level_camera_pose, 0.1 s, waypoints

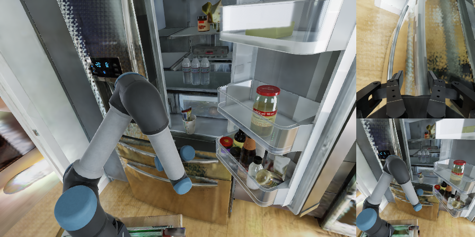R -118 817 777, -38 74 56, 30 -47 83, 43. Camera 968, -5 54 84, 100 9 0
R470704444462574556530453583043

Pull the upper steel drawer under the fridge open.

R466704431462574555530453583043
